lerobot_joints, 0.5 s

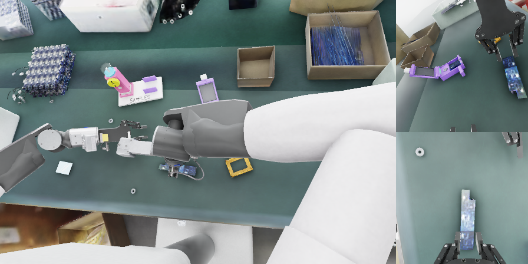R joints 88 31 -115 -114 87 53 -8, 282 -5 69, 2 22 -97, 99 -16 -2, 24. L joints -29 59 65 -85 -15 -29 -32, 395 127 52, 25 -84 -47, -89 -2 -45, 25. Camera 152 -204 737, 33 19 -92, 6 -98 -18
{"right_j1.pos": 87.7, "right_j2.pos": 30.6, "right_j3.pos": -114.7, "right_j4.pos": -114.3, "right_j5.pos": 86.7, "right_j6.pos": 53.1, "right_j7.pos": -8.1, "right_grip.pos": 34, "left_j1.pos": -29.3, "left_j2.pos": 59.3, "left_j3.pos": 65.1, "left_j4.pos": -85.1, "left_j5.pos": -15.2, "left_j6.pos": -28.5, "left_j7.pos": -31.6, "left_grip.pos": 36}

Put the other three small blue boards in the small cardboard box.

{"right_j1.pos": 90.1, "right_j2.pos": 27.2, "right_j3.pos": -117.9, "right_j4.pos": -113.7, "right_j5.pos": 90.0, "right_j6.pos": 50.9, "right_j7.pos": -10.9, "right_grip.pos": 34, "left_j1.pos": -28.2, "left_j2.pos": 67.0, "left_j3.pos": 62.7, "left_j4.pos": -85.8, "left_j5.pos": -7.3, "left_j6.pos": -33.6, "left_j7.pos": -30.6, "left_grip.pos": 37}
